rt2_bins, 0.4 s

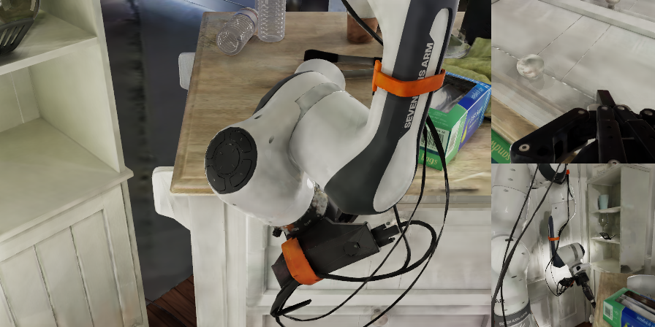R 342 -60 -70, -2 -71 -70, 65 53 -55, 0. Camera 20 538 485, 54 -63 -55, -76 -65 0

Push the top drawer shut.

0 132 123 128 128 129 128 254
